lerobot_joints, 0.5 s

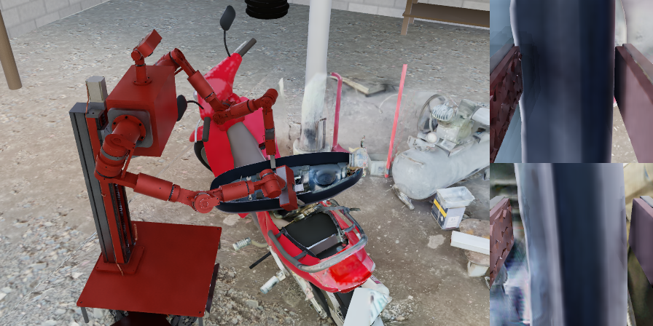R joints 156 -98 -127 -30 51 53 17, 609 4 708, 45 53 -72, 16 -84 -51, 47. L joints -128 -96 -79 82 -1 -113 -17, 483 219 725, 12 0 -99, -8 100 -1, 36. Camera 548 -1556 1937, -9 82 -56, 99 11 0
{"right_j1.pos": 155.8, "right_j2.pos": -98.4, "right_j3.pos": -126.8, "right_j4.pos": -30.2, "right_j5.pos": 51.0, "right_j6.pos": 52.8, "right_j7.pos": 16.8, "right_grip.pos": 50, "left_j1.pos": -127.6, "left_j2.pos": -95.7, "left_j3.pos": -78.6, "left_j4.pos": 82.4, "left_j5.pos": -0.9, "left_j6.pos": -113.3, "left_j7.pos": -17.1, "left_grip.pos": 38}

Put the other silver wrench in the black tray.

{"right_j1.pos": 155.6, "right_j2.pos": -98.6, "right_j3.pos": -126.9, "right_j4.pos": -30.5, "right_j5.pos": 50.8, "right_j6.pos": 52.9, "right_j7.pos": 17.6, "right_grip.pos": 79, "left_j1.pos": -127.7, "left_j2.pos": -96.0, "left_j3.pos": -78.8, "left_j4.pos": 82.1, "left_j5.pos": -1.0, "left_j6.pos": -113.1, "left_j7.pos": -17.6, "left_grip.pos": 56}
